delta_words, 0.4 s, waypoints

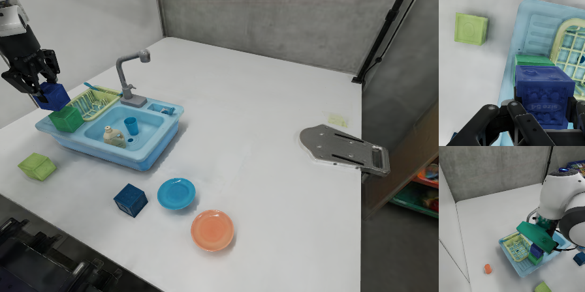R -446 328 506, -1 100 2, 15 -2 99, 46. Camera 543, 1 72 70, 100 -2 0

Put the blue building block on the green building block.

R left 4 up 1 near 3 tipnear 1 cw 2 close 40
